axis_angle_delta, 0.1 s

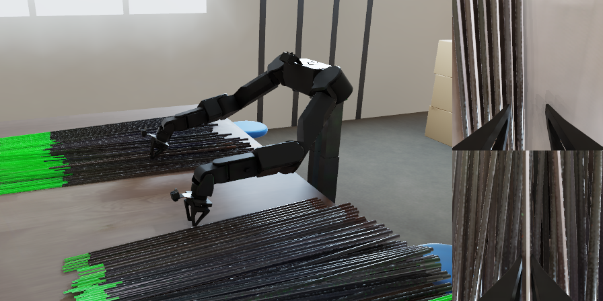R 632 -328 40, 51 0 -86, -3 -100 -1, 9. L 621 334 32, 28 3 -96, 10 -99 0, 41. Camera 987 1688 805, -32 -88 -34, -94 34 0

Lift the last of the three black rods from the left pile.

right position: -1.0 -0.2 -1.2; rotation: -0.02 0.99 -0.11 0.7; gripper: 0.0
left position: 0.1 0.0 0.2; rotation: 0.46 -0.72 -0.53 0.2; gripper: 4.1
